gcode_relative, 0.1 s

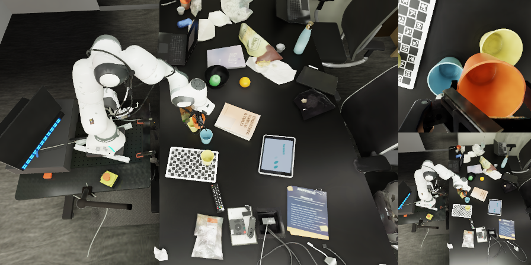R 503 81 180, 0 2 -100, -14 99 2, 78. Camera 461 -681 1495, 3 46 -89, 100 -7 0

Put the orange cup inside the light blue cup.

G91 G1 X6.7 Y-6.7 Z-0.7 A0.0 B-0.4 C-0.2 S37.6
